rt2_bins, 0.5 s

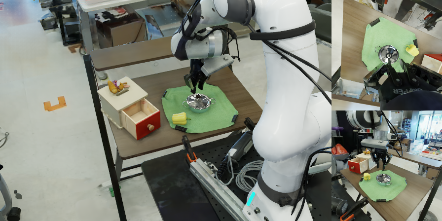R 557 13 114, 0 2 -100, -36 93 2, 38. Camera -466 493 1044, 69 -23 -68, -32 -95 0

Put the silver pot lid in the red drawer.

0 128 127 128 128 128 128 144
